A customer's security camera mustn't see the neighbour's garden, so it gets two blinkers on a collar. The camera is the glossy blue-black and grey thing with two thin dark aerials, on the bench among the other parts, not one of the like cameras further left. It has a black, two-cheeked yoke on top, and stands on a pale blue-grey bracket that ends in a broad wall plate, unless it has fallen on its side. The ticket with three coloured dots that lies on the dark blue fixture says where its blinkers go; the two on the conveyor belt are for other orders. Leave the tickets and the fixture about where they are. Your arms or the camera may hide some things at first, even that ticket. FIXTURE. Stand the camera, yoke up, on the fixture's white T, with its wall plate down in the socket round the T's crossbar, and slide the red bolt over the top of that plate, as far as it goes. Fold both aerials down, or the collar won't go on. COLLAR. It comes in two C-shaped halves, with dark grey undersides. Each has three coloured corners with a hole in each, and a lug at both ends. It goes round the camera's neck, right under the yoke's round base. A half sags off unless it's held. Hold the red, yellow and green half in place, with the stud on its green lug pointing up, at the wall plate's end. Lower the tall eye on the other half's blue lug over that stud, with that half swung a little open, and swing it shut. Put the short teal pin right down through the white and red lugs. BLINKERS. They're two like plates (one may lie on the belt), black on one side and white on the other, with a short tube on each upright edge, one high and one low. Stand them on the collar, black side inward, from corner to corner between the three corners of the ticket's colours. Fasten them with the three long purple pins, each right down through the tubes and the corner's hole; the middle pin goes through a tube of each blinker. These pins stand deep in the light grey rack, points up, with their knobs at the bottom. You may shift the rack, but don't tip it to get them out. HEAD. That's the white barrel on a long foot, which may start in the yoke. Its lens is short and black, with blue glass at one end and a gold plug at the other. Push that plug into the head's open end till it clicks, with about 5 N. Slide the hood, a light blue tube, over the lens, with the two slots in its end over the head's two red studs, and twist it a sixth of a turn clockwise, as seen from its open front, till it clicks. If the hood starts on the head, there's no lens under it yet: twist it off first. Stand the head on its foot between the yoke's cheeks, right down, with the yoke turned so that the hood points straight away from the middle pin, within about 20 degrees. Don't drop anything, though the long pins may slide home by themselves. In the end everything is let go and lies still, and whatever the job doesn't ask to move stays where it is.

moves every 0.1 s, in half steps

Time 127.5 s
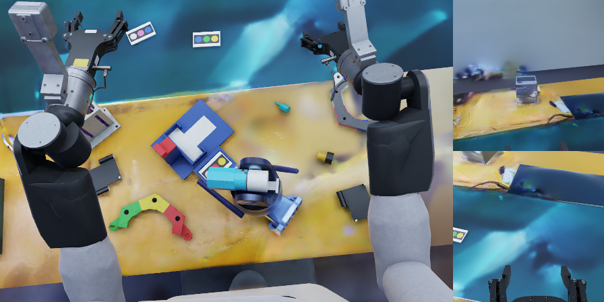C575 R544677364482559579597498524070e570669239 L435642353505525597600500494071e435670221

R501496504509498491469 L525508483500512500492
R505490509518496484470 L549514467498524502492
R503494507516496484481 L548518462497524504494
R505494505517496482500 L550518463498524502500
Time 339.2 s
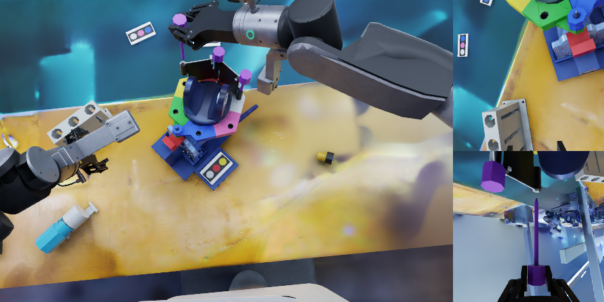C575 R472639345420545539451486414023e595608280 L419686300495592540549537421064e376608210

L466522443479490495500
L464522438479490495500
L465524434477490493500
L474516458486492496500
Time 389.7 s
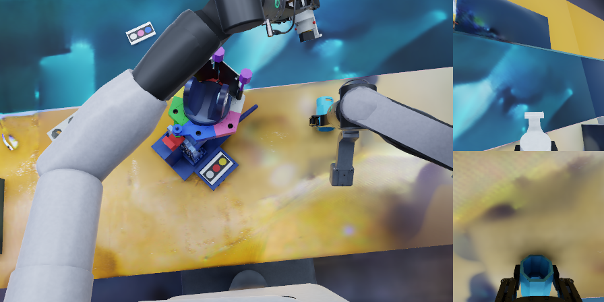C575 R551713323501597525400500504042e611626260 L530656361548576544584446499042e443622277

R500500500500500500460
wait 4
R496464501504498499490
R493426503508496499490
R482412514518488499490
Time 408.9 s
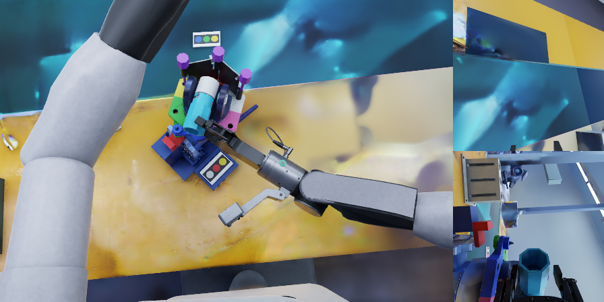C575 R479672308415494553508400502049e605641253 L519637371548576544584446499054e444611280

R545506466
R543506468
R536506473
R529506478
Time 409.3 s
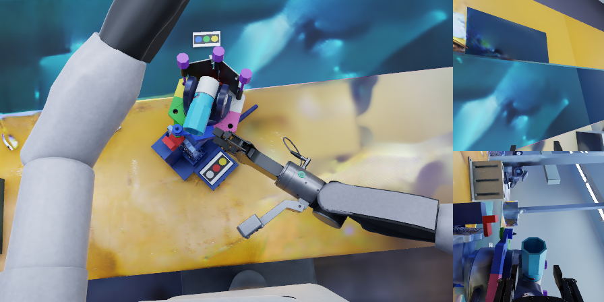C575 R487672303415494553508400502049e611637249 L519637371548576544584446499054e444611280

R523504481
R519504482
R514502486
R512502488
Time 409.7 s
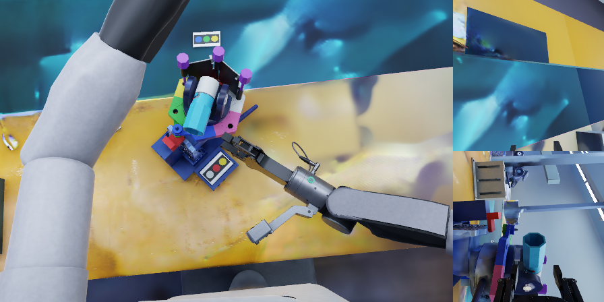C575 R491673301415494553508400502049e614635247 L519637371548576544584446499054e444611280

R510502487
R510502487
R512502488
R507500491
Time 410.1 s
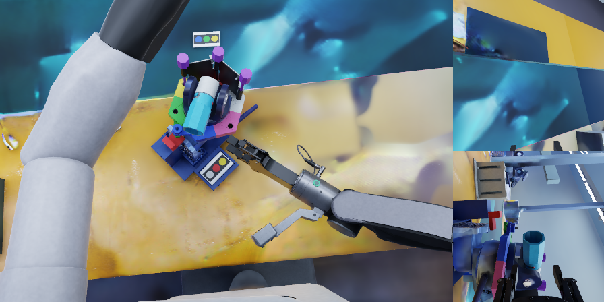C575 R494673299415494553508400502049e615634245 L519637371548576544584446499054e444611280

R501500494
R497500493
R497500495
R499500496
hold
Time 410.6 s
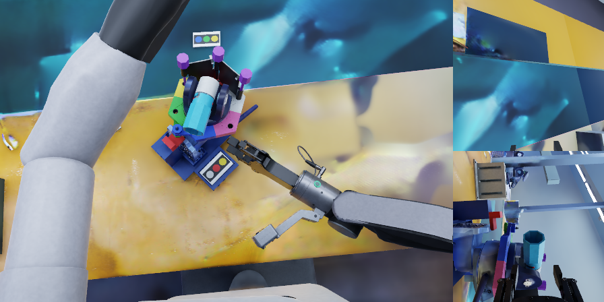C575 R494673299415494553508400502049e615634245 L519637371548576544584446499054e444611280

hold
hold
hold
hold
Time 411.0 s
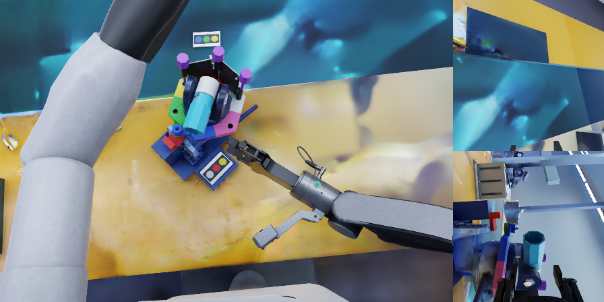C575 R494673299415494553508400502049e615634245 L519637371548576544584446499054e444611280

hold
hold
hold
hold
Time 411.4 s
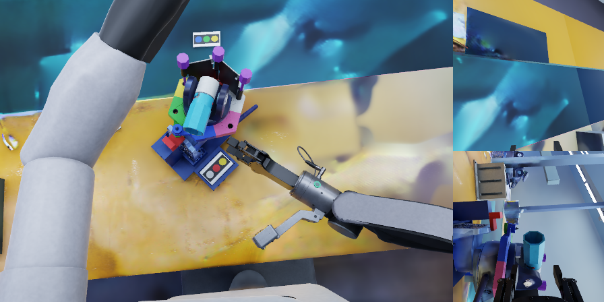C575 R494673298415494553508400502049e615634245 L519637371548576544584446499054e444611280

hold
hold
hold
hold
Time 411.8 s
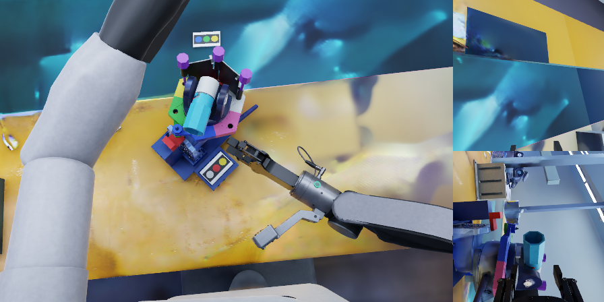C575 R494673298415494553508400502049e615634245 L519637371548576544584446499054e444611280

done
